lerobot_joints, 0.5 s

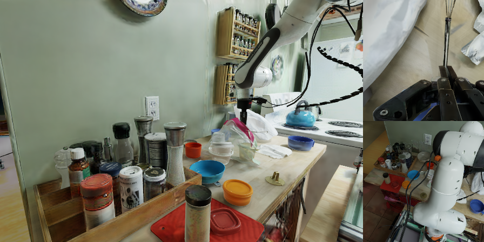R joints 6 17 -17 -126 7 142 -48, 536 -107 76, -3 -1 -100, -53 85 1, 6. Camera 63 758 303, 74 -65 -19, -66 -75 1
{"j1.pos": 6.5, "j2.pos": 17.0, "j3.pos": -17.2, "j4.pos": -126.3, "j5.pos": 6.8, "j6.pos": 141.5, "j7.pos": -48.0, "grip.pos": 6}

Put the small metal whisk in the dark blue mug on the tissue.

{"j1.pos": 0.3, "j2.pos": 5.4, "j3.pos": -16.6, "j4.pos": -140.1, "j5.pos": 19.9, "j6.pos": 149.8, "j7.pos": -68.1, "grip.pos": 0}
